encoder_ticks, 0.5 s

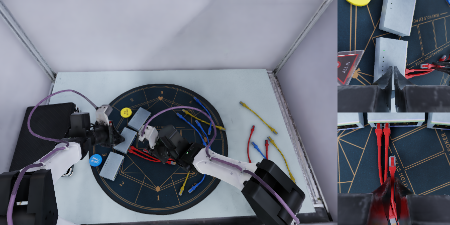R joints 48 117 71 2 -15 -11, 308 93 37, 27 69 -67, 92 -40 -4, 6. L joints 3 100 49 -3 36 -2, 366 225 45, 51 -56 -65, -27 -82 50, 0. Camera 63 48 837, 47 -2 -88, 0 -100 2
2594,3382,2859,2066,1877,1924,6,2079,3184,2600,2017,2455,2024,0

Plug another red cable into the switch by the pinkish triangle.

2601,3401,2878,2129,1885,1928,0,2079,3200,2590,1971,2428,2031,0
